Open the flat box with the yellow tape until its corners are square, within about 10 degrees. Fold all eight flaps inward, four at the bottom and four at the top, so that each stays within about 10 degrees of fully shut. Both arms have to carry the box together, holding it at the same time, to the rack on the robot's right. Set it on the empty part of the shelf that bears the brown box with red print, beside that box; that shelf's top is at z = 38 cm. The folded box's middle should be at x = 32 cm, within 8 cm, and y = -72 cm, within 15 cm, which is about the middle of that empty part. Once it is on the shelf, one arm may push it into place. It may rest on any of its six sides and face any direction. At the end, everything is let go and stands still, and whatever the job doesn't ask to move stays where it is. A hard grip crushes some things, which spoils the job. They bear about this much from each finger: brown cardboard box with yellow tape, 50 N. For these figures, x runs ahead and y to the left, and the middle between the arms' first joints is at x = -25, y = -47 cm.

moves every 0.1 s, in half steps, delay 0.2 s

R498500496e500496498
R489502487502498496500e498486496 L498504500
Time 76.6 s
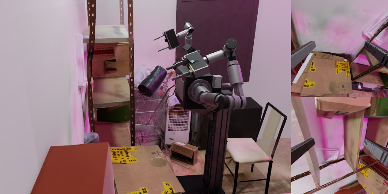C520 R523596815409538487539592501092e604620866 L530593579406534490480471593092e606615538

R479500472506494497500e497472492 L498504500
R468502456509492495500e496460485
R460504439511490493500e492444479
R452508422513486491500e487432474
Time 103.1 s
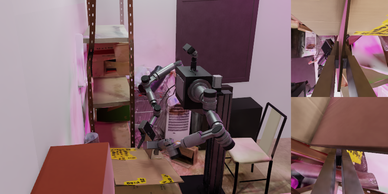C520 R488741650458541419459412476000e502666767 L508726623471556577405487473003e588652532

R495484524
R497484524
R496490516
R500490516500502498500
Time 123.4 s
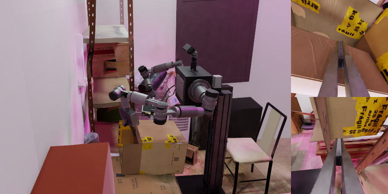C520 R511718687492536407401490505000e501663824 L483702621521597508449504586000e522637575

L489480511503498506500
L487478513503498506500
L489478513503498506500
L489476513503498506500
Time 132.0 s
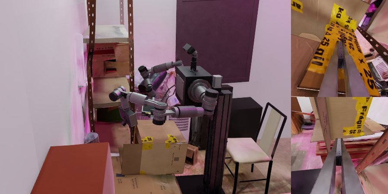C520 R511718687492536407401490505000e501663824 L482707629519597511452499588000e520640578

L485524494499502506500
L485524492499504508500
L485524492499504508500
L485522492499502508500
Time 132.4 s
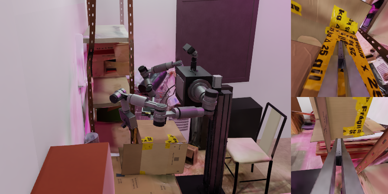C520 R511718687492536407401490505000e501663824 L479711628516598511454498589000e521642577

L485524494499502506500
L487522495497502506500
L487522495497504506500
L485522492499504508500
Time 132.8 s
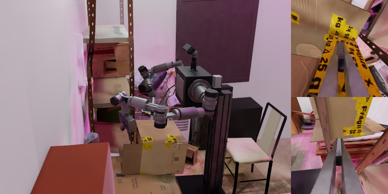C520 R511718687492536407401490505000e501663824 L476716627511599509456496590000e521644576

L485524492499502508500
L485524492499502506500
L485524494499504506500
L485524494499504508500
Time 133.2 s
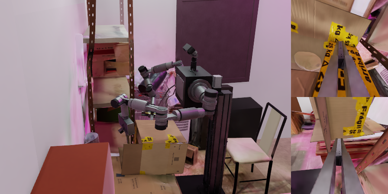C520 R511718687492536407401490505000e501663824 L472722626505599509458494591000e522646575

L485524492499502508500
L487522493497502506500
L487522495497502506500
L485522494499504508500
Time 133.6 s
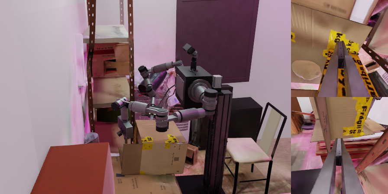C520 R511718687492536407401490505000e501663824 L469726624501600507460493591000e522648574

L487522495499504508500
L487520495499502506500
L488518495500502504500
L490516495500502504500
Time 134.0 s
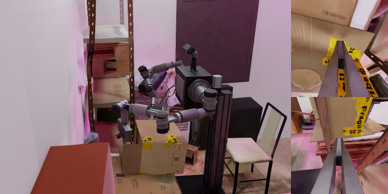C520 R511718687492536407401490505000e501663824 L466730623496600507463492592000e523650573

L490514495500502504500
L490514495500502504500
L492512497500500504500
L494510497500500504500
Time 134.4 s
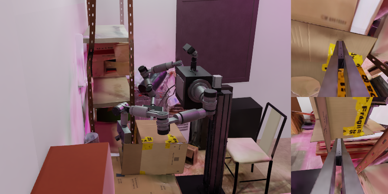C520 R511718687492536407401490505000e501663824 L464734622492599507464491593000e523652573

L494510497
L494510497498502502500
L496508498
L496506498
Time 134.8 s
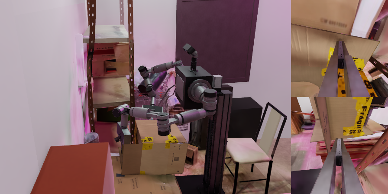C520 R511718687492536407401490505000e501663824 L463735621491599506465491593000e524653573

L498506500
L500508500
L500508500
L500506500
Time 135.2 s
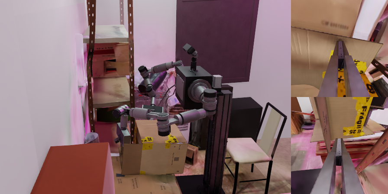C520 R511718687492536407401490505000e501663824 L463737621491599506465491593000e524653573

L500506500
L498506500
L498506500
L500506500
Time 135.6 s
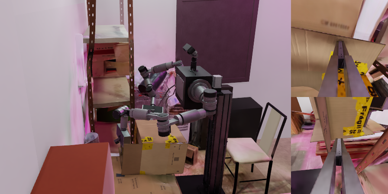C520 R511718687492536407401490505000e501663824 L462738621491599506465491593000e524654573

L500506500
L500506500
L500506500
L498506500
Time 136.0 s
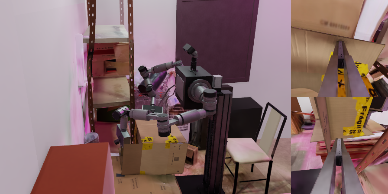C520 R511718687492536407401490505000e501663824 L462739621491599506465491593000e524654573

L498504500
hold
hold
hold
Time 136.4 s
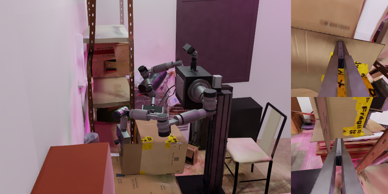C520 R511718687492536407401490505000e500662823 L462739621491599506465491593000e523654573

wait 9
R501496488500496500500
R504494478500492500500
R507490473500492500500
R507490473500492500500
R506492479500492500500
R506494479500494500500
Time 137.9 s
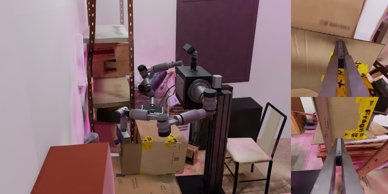C520 R512716682498536407400490498000e498658817 L462739621491599506465491593000e523654573

R505492474500492500500
R507492473500492500500
R507492473500492500500
R506492479498494500500
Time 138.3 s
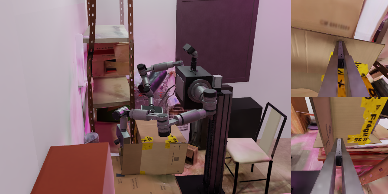C520 R513715677502536407401490494000e496656813 L462739621491599506465491593000e523654573

R513502489
R522512498
R526514499
R524514499
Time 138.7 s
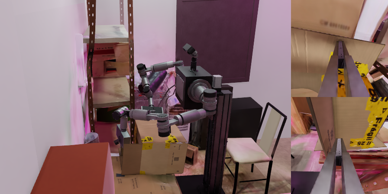C520 R516715675505535406401491491000e495656809 L462739621491599506465491593000e523654573

R524516499
R524516499498498500500
R526514501
R524514501
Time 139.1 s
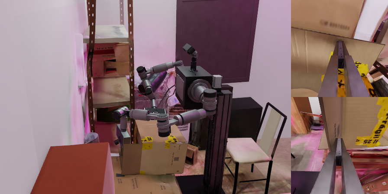C520 R521718674505535406401491491000e497662809 L462739621491599506465491593000e523654573

R523510492
R524506486
R526504485
R526504485
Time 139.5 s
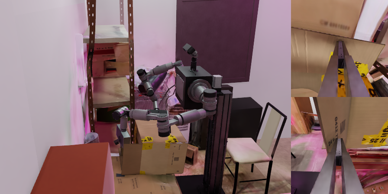C520 R526721673506534406401491491000e498667808 L462739621491599506465491593000e523654573

R526504485
R524504484
R524504482
R519502488
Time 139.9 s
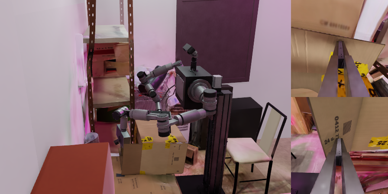C520 R531722670506534406401491491000e499671804 L462739621491599506465491593000e523654573

R514502485
R512502477
R513502473
R513502473
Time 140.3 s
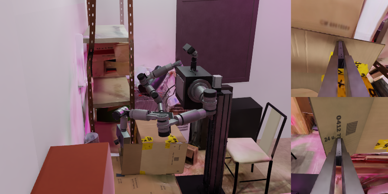C520 R534722666506534406401491490000e499674800 L462739621491599506465491593000e523654573

R513502475498498500500
R513502475
R513504475
R510502481500498500500
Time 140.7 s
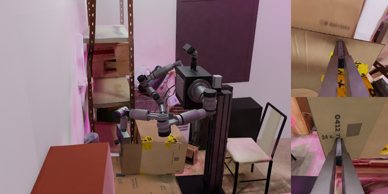C520 R536723661506534406401491490000e500675795 L462739621491599506465491593000e523654573

R508502479
R509502475
R511502473
R509502473500502500500
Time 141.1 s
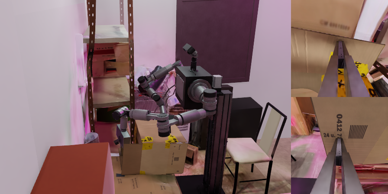C520 R538723656507534406401491490000e501677790 L462739621491599506465491593000e523654573

R509502473
R511502473
R509502473
R506502483
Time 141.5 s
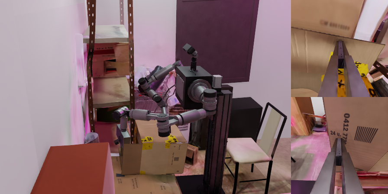C520 R540724650506534406401491490000e502678784 L462739621491599506465491593000e523654573

R498500484500504500500
R488500479500508500500
R484500476500508500500
R484500476498508500500
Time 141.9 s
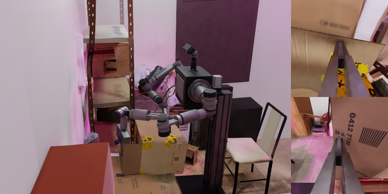C520 R540724646504534406401491493000e504680780 L462739621491599506465491593000e523654573

R484500476498508500500
R484502476500508500500
R484502476500508500500
R492500485
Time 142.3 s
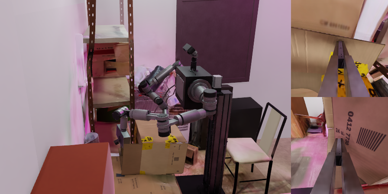C520 R536724640497533406400491500000e506683777 L462739621491599506465491593000e523654573

R487500491500506500500
R479500488498508500500
R475500487498510500500
R475500487500510500500
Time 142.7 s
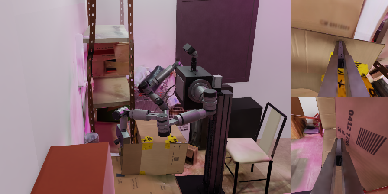C520 R533724638493532406400491504000e508685775 L462739621491599506465491593000e523654573

R475500487500510500500
R475500487498510500500
R477500488498508500500
R498504498502498504500
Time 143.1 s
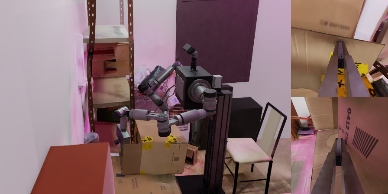C520 R527724635486532406401491512000e510687773 L462739621491599506465491593000e523654573

R517510506503490510500
R523512509503488512500
R525512511503488512500
R515508508501492508500
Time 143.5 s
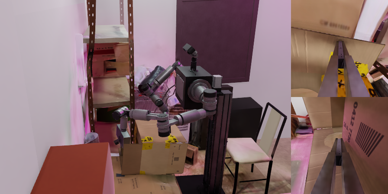C520 R529726636488532406401486508000e510687773 L462739621491599506465491593000e523654573

R515508506501492508500
R521512508503490510500
R525514511505488513500
R525512511503488512500
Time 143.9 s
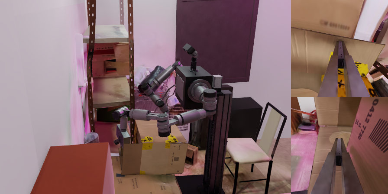C520 R533729638493534406403477499000e509685773 L462739621491599506465491593000e523654573

R515506506501492508500
R515508508503492508500
R521512510503488510500
R525512509503488512500
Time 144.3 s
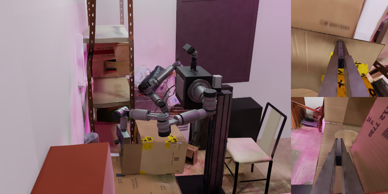C520 R537731640497535406405470492000e508683773 L462739621491599506465491593000e523654573

R523512509503488512500
R515508508501492508500
R515508508501492508500
R521512508503490510500
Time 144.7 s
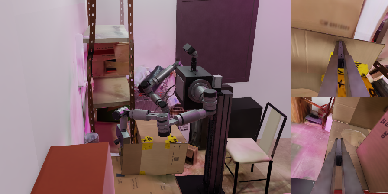C520 R541733641501536407408464485000e507681772 L462739621491599506465491593000e523654573

R525512509503488512500
R525512511503488512500
R515508508503492508500
R515508506503492508500
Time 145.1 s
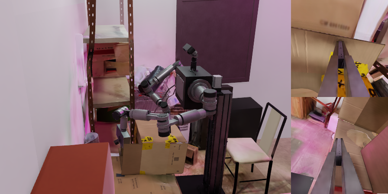C520 R546736643506539408413456476000e506679771 L462739621491599506465491593000e523654573

R521512508503488510500
R523514510503488512500
R523516510503488512500
R515510506501492508500
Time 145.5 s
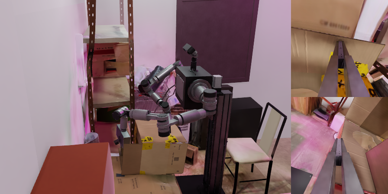C520 R551738645510541410419450468000e506676769 L462739621491599506465491593000e523654573

R504514500
R498524500
R500530502
R500528500
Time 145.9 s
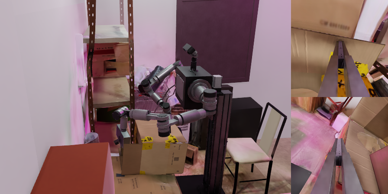C520 R552742645511542410421448466000e507678768 L462739621491599506465491593000e523654573

R498528500500500502500
R498528502
R500522502
R488514501500504502500
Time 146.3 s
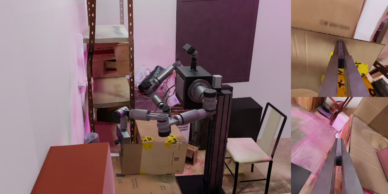C520 R552747645511542410422447466000e508682770 L462739621491599506465491593000e523654573

R478510500500506502500
R474512499500506500500
R472510499500508498500
R472510501500508500500
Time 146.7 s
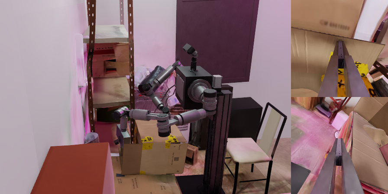C520 R547750646507542409421447469000e510685771 L462739621491599506465491593000e523654573

R474510499500508500500
R484506500
R492492501500504496500
R496478500501504492500
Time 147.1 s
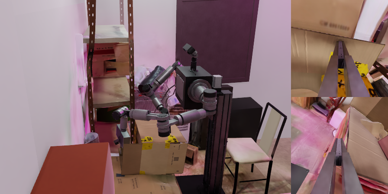C520 R545751646505541409420448472000e510687772 L462739621490599506465491593000e523654573

R498472500499506490500
R496472500499506490500 L502504500
R496474500501504492500
R492474499501506492500
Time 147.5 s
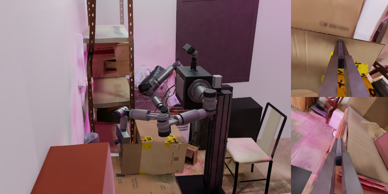C520 R545746646505541409415453475000e509685773 L462739621490599506465491593000e523654573

R488474497499508490500
R488474497499508490500
R490482499501506494500
R490482499501506494500
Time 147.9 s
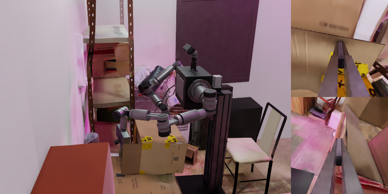C520 R544741645503541409411460479000e507682773 L462739621490599506465491593000e523654573

R488478499501508490500
R486474499501508490500
R490482499499504494500
R488486497499508492500
